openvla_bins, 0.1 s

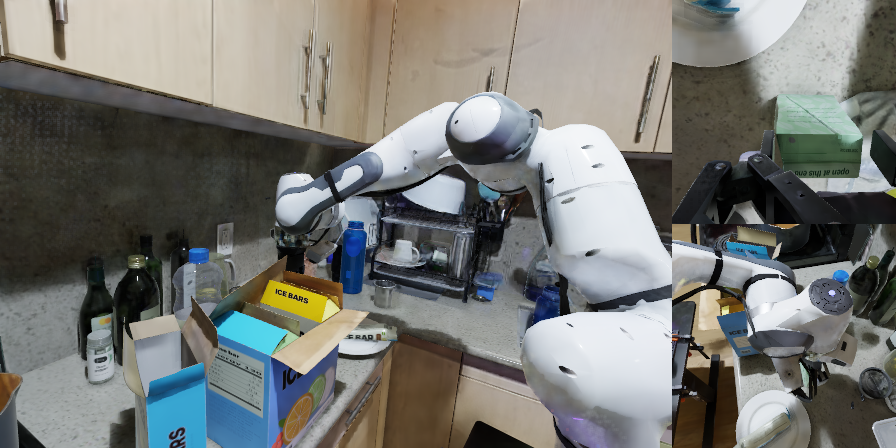R -125 218 858, -6 99 15, -29 13 -95, 73. Camera 478, 7 -98 -17

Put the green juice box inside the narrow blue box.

128 128 128 128 128 128 209
